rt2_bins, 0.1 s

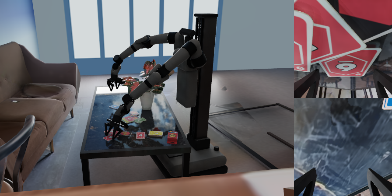R 428 -436 111, 2 -9 -100, 85 53 -3, 66. L 613 190 15, 48 22 -85, -42 91 -1, 68. Camera 924 1693 820, -33 -88 -34, -94 35 0

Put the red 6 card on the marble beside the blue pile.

0 128 128 128 128 128 128 62 128 128 128 127 128 128 61
